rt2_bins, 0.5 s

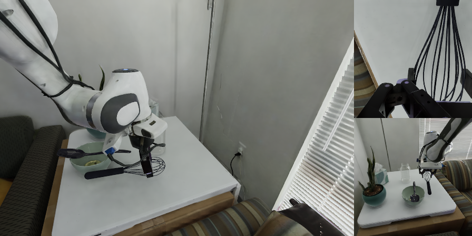R 687 -37 69, 12 -10 -99, 71 70 2, 67. Camera 330 -350 508, 77 46 -45, 53 -84 6

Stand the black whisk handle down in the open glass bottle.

0 128 128 127 128 130 129 177
